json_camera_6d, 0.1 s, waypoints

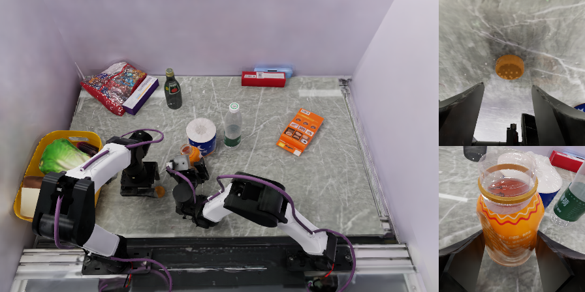R -90 50 1015, 1 -85 53, 96 -13 -23, 60. L -216 137 986, -3 53 85, -1 -85 53, 62. Camera 961, 2 -53 -85
{"right": {"position": [-0.090, 0.050, 1.015], "rotation": [-0.265, -0.511, -0.818, 0.964, -0.129, -0.232], "gripper": 0.060}, "left": {"position": [-0.216, 0.137, 0.986], "rotation": [-1.000, -0.005, -0.030, -0.011, -0.848, 0.530], "gripper": 0.062}}

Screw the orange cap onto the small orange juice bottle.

{"right": {"position": [-0.091, 0.055, 1.015], "rotation": [-0.268, -0.515, -0.814, 0.963, -0.127, -0.236], "gripper": 0.020}, "left": {"position": [-0.215, 0.139, 0.991], "rotation": [-1.000, -0.011, -0.029, -0.006, -0.843, 0.539], "gripper": 0.061}}
